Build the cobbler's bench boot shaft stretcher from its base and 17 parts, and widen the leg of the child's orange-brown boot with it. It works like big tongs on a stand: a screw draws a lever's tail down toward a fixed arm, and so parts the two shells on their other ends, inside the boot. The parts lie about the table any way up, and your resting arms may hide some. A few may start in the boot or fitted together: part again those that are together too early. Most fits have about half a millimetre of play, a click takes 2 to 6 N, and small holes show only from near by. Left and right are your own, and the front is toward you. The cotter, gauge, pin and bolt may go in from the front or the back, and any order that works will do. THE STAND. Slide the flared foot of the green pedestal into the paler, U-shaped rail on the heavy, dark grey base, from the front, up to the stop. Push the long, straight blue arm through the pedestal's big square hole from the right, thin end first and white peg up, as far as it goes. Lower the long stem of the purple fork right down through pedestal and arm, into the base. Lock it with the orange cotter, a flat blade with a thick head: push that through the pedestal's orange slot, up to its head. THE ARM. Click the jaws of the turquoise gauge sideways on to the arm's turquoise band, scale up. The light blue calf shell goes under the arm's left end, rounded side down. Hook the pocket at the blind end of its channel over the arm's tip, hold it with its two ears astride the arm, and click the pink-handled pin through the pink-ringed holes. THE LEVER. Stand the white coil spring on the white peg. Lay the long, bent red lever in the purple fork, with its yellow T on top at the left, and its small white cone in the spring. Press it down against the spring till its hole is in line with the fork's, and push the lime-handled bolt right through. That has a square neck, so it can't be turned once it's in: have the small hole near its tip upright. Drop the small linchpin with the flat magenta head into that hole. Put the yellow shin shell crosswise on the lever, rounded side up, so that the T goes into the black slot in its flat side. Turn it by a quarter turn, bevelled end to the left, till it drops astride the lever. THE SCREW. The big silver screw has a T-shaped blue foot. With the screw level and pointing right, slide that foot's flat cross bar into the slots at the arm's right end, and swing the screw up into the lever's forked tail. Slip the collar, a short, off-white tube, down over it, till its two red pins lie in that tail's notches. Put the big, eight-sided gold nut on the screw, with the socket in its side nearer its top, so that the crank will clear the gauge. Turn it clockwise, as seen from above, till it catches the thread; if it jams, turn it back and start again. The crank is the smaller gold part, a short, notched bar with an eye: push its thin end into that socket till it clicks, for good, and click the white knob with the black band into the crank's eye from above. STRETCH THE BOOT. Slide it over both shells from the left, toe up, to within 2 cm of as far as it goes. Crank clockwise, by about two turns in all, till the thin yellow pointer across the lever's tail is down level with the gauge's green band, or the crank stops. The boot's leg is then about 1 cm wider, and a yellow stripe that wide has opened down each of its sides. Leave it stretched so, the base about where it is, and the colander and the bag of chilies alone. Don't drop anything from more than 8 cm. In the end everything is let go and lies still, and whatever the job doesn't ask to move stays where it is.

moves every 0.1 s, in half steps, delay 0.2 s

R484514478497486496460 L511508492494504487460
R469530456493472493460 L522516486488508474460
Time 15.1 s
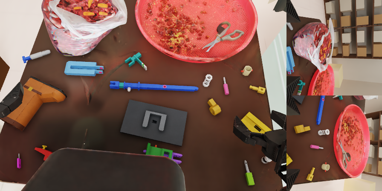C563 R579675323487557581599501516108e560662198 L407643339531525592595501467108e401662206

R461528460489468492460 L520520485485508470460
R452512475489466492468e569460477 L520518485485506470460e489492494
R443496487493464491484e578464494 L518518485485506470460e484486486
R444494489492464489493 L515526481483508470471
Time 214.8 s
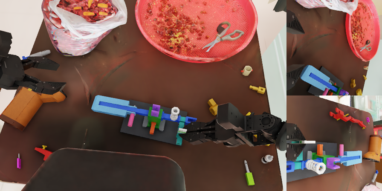C563 R527684308430570513519500598005e618600234 L434667350567567532542500409069e353603257

R502498512
R502498512
R504498510
R504498510
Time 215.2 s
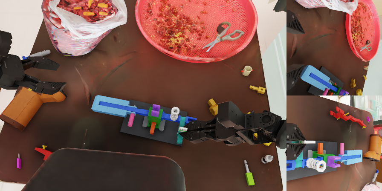C563 R528684309430570513519501598005e618601234 L434667350567567532542500409069e353603257

R504498512
R504498512
R504498510
R504496510
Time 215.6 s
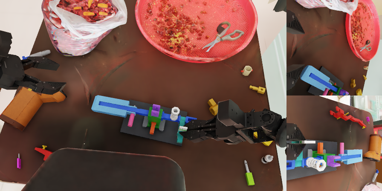C563 R528685309430570512518501598005e618601235 L434667350567567532542500409069e353603257

R504496510
R504498510
R501498508
R501498508
R501498508
R503496508
R503494506
R503494506
R503496504
R503496504
R503496504
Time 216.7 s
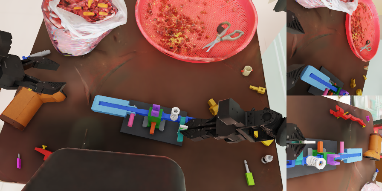C563 R528684310430570513519501598005e618601235 L434667350567567532542500409069e353603257

R503498504
R503498504
R503498504
R503498504
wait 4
R501500504
R501502506
R501500508
R501500508
R502500510
R502500514
R502500516
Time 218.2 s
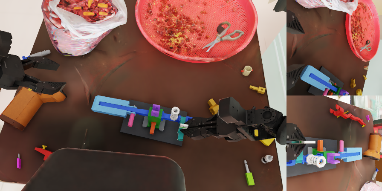C563 R529684311430570513519500598005e618602235 L434667350567567532542500409069e353603257

R504500514
R504500512
R504500512
R504500510
